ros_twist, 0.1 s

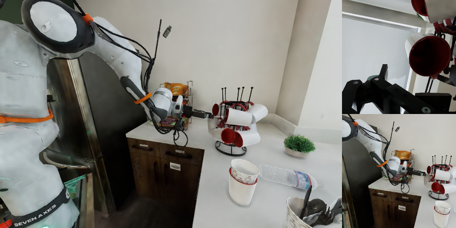R 701 -148 270, 64 -75 -17, 74 66 -16, 88. Camera 194 -479 446, 56 79 -26, 81 -59 -5

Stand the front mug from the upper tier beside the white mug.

twist: {linear: {x: 0.008, y: -0.002, z: -0.008}, angular: {x: 0.00, y: -0.03, z: -0.01}}
gripper: {position: 0.084}
